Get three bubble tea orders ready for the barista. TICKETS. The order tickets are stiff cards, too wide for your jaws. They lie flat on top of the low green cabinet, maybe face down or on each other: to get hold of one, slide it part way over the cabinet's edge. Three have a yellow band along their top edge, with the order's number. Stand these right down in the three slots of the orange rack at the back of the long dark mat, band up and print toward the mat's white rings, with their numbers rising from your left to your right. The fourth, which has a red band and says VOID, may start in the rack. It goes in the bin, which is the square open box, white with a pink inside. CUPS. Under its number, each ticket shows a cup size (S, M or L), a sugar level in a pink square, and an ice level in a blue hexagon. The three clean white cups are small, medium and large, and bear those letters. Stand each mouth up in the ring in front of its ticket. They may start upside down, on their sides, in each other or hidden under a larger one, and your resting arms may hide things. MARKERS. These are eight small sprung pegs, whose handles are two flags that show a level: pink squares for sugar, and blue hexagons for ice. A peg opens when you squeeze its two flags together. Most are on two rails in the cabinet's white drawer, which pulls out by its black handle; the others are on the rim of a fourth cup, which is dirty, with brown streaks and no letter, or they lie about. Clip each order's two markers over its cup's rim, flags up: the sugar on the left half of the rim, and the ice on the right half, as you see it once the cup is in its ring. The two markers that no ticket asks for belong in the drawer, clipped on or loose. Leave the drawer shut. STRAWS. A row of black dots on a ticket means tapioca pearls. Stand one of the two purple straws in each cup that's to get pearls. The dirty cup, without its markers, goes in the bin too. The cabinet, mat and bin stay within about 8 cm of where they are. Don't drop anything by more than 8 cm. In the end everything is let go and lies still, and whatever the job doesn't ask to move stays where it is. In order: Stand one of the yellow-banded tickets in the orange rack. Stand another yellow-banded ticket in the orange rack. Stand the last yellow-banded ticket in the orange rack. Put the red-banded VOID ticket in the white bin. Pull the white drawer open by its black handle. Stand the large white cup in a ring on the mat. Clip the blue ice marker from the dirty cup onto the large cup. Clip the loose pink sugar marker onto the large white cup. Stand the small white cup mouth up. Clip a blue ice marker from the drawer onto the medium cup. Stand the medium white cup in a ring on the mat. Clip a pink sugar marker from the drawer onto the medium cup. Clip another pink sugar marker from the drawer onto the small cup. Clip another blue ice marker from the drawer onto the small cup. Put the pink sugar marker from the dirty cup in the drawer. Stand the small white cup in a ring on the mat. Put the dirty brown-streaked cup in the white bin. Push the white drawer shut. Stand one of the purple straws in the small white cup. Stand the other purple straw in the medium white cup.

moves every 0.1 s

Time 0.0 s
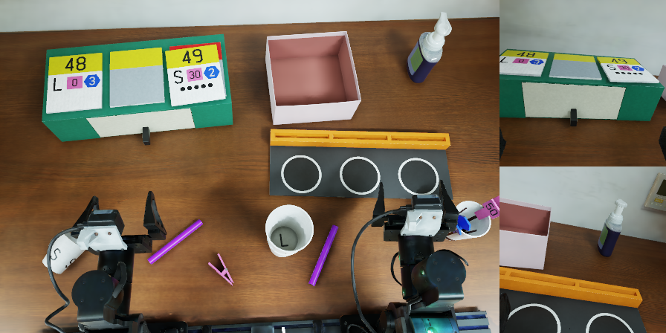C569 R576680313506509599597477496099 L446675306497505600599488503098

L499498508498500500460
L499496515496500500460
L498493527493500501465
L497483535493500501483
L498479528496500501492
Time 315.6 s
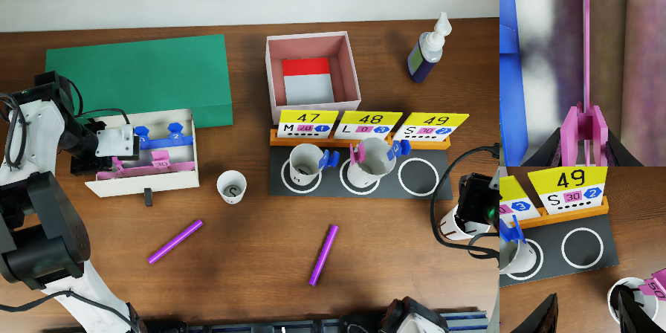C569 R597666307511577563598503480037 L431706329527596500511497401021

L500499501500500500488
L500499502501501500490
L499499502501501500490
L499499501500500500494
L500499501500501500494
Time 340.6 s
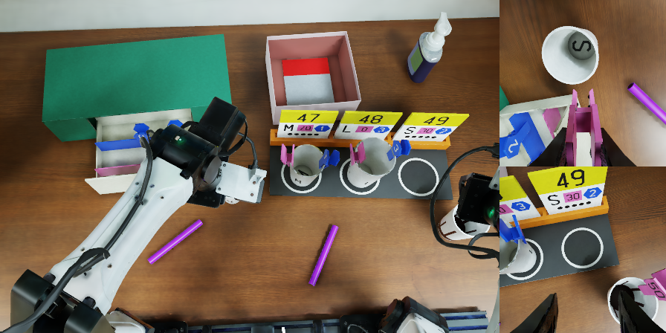C569 R597666307511577563598503480038 L485686312508598518484519403017

L511506494503503499500
L509506497501502499500
L508507499
L508509499
L508509499500501500500
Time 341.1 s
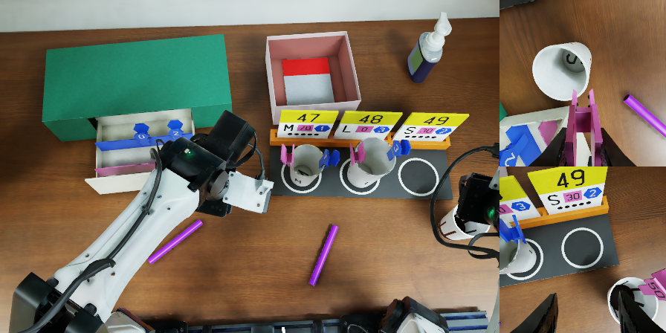C569 R597666307511577563598503480038 L488689309509598519481520404017

L507509499499502500500
L507509500
L507510500
L506509500
L505507501
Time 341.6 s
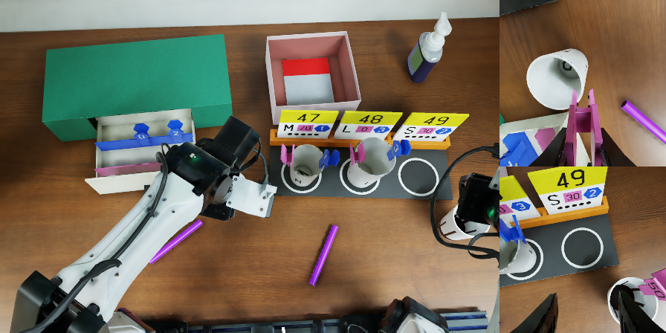C569 R597666307511577563598503480038 L490691308509598518480520404017

L504505502
L504505503
L504505503
L504505503
L503505502
L502505501
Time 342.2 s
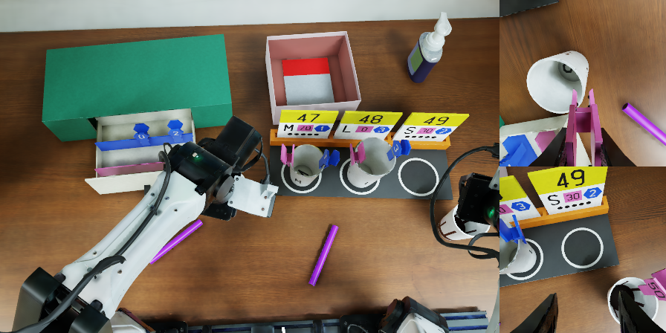C569 R597666307511577563598503480038 L490692309509598518480520404017

L501502501
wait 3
L502501501
L503501502
L503502502499501500500
L502502502
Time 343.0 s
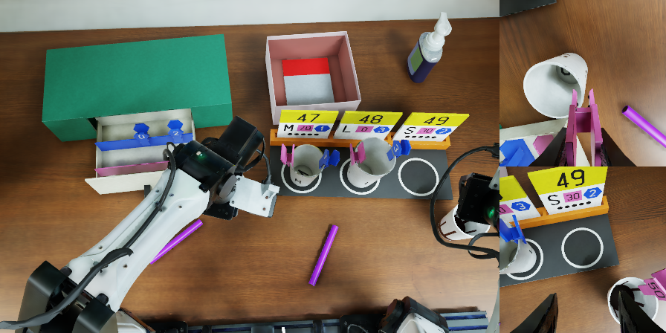C569 R597666307511577563598503480038 L491693309508598517479518404017

L502502502499501500500
L502501502
L502502501499501500500
L502502501499501500500
L502503501498501500500
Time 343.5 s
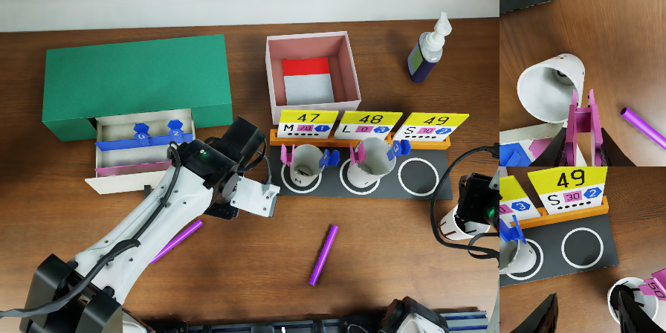C569 R597666307511577563598503480038 L491695309507599515479516404017

L502504501
L502504502498501500500
L503505503498501500500
L503506504497501501500
L503505505
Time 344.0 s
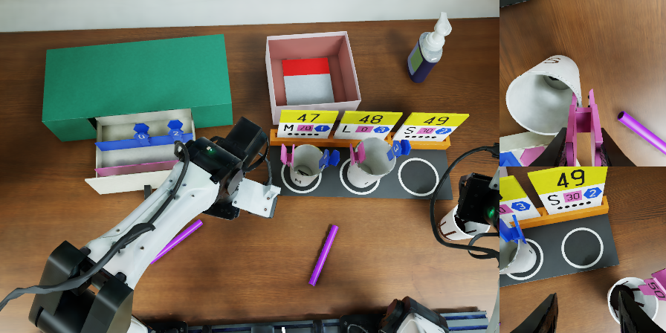C569 R597666307511577563598503480038 L491699309504599510479511403017

L504501505
L504499506500501499500
L504501506499501499500
L504500506
L503497506
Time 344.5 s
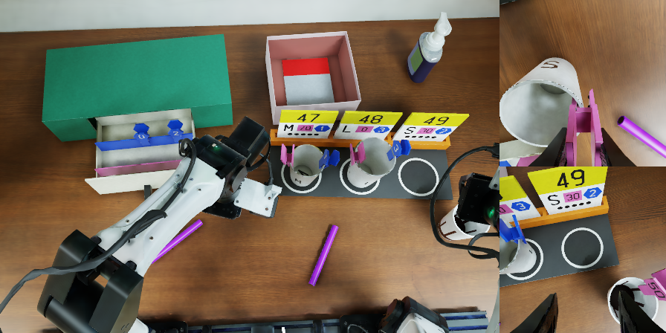C569 R597666307511577563598503480038 L491702309503600508478509403017

L503495505
L504495505
L504495505
L504495505
L503496503
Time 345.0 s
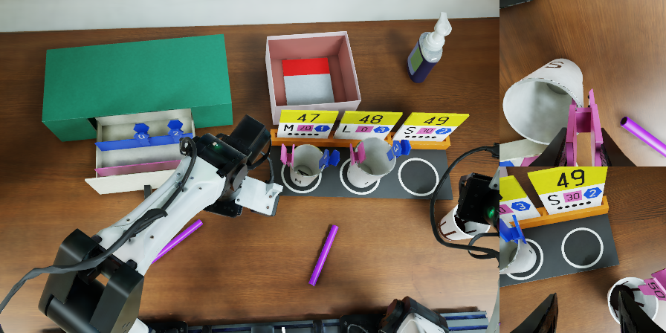C569 R597666307511577563598503480038 L492701310504600509478509403017

L502497502
L501498501
hold
hold
hold
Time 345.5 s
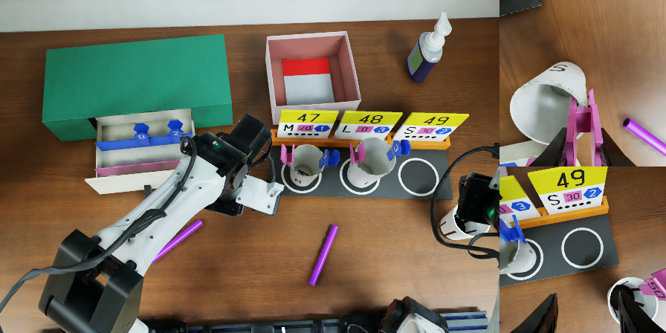C569 R597666307511577563598503480038 L492700310505599509477510403017

hold
L499500500500499500520
L499500500500499500520
L499500500500499500512
hold
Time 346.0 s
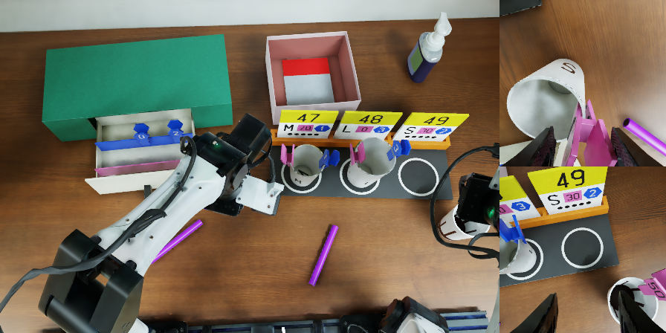C569 R597666307511577563598503480038 L492700310505599509477510403036

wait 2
L499495500501500499500
L499489499503500498500
L499481499506500496500
L500473498508500495500
L499462497508500495500
L499458497507500496500
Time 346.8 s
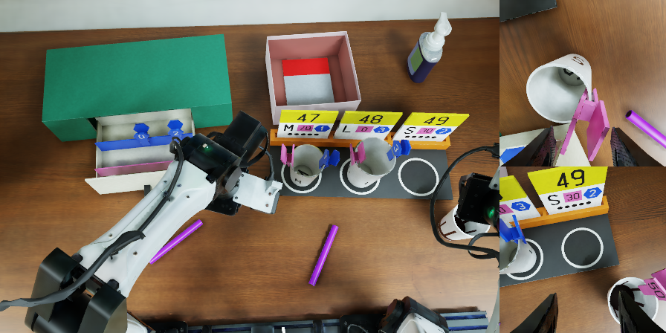C569 R597666307511577563598503480038 L492693310508599514478516404036

L500468499505500497500
L502480501505500497500
L500491499
L499494497
L500494497
L500494497
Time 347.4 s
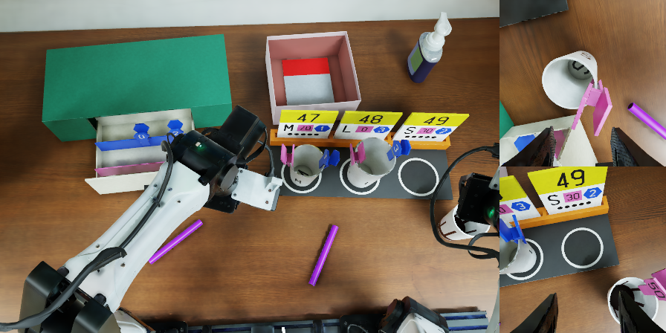C569 R597666307511577563598503480038 L492688311511598517478519404036

L500495497
L500497498
hold
hold
hold
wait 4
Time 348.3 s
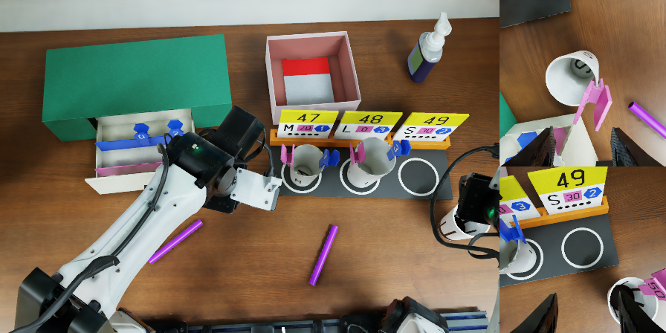C569 R597666307511577563598503480038 L492686310511598519479521404036

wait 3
L490499511498498499500
L480498522497495497500
L483497523498496496500
L485498529498497495500
L485500531497498494500
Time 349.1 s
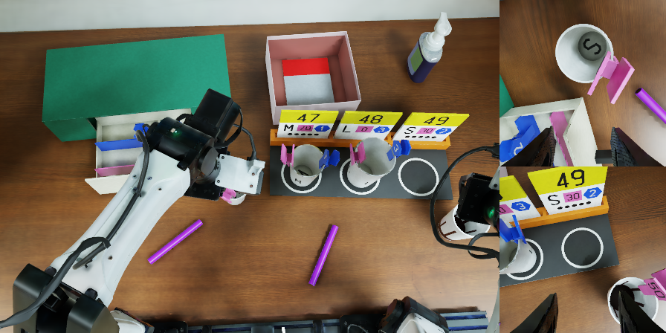C569 R597666307511577563598503480038 L484686317512598517488519403036

L480500538497496493500
L487501527498499494500
L488502527498499494500
L486504530497498493500
L480506538497496493500
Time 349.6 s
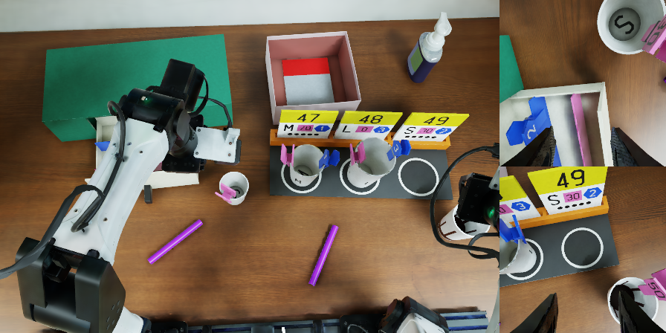C569 R597666307511577563598503480038 L475686328516597515498516401036

L486506527498498494500
L487507527498499494500
L486508531498498493500
L481511536498496493500
L485512526498498494500
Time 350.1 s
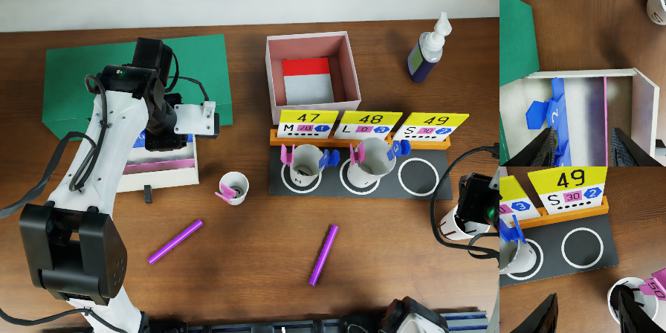C569 R597666307511577563598503480038 L467690339520597514507512401036

L489510522498499494500
L492508521499500494500
L491509522500499495500
L492510519499500495500
L494508517499500496500
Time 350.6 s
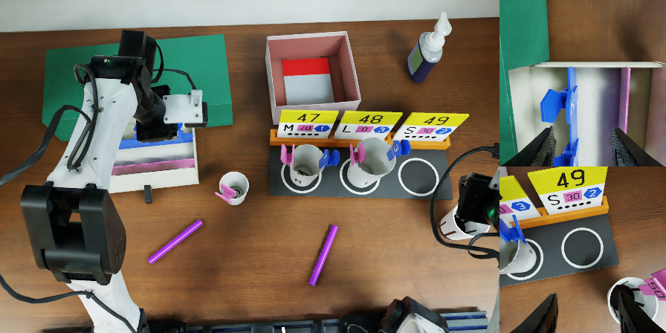C569 R597666307511577563598503480038 L463692344523596513512510401036

L495507516500500496500
L496507514500500496500
L495507513500500496500
L495507513500500496500
L495507513499501497500
